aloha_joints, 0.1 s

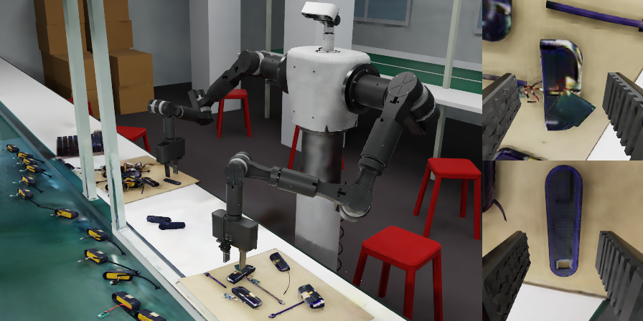R joints -77 40 82 -113 55 112 94, 403 -493 50, 0 0 -100, -94 -34 0, 41. L joints -132 -79 142 -81 -38 100 -65, 596 287 66, 1 -1 -100, 28 -96 1, 53. Camera 1337 1414 872, -53 -78 -34, -83 56 0
[-2.299, -1.381, 2.485, -1.422, -0.671, 1.746, -1.142, 0.66, -1.337, 0.706, 1.437, -1.977, 0.967, 1.951, 1.647, 0.52]

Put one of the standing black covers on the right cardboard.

[-2.299, -1.381, 2.485, -1.422, -0.671, 1.746, -1.142, 0.66, -1.316, 0.698, 1.441, -1.991, 0.986, 1.978, 1.655, 0.51]
